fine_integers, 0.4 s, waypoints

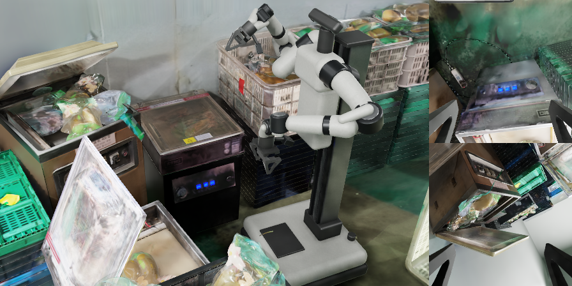R 320 -257 1144, 79 2 -61, 30 86 41, 89. L 355 172 855, 3 -1 -100, 0 100 -1, 89. Base. Camera 1046 1414 1916, -30 -77 -56, -93 37 0
31977,-25666,114425,5758,21694,3053,8874,35482,17197,85452,58,31104,-204,8921,0,0,0

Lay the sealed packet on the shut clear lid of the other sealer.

31982,-25649,114423,5750,21699,3049,8874,35482,17198,85452,58,31104,-204,8921,1928,-331,61
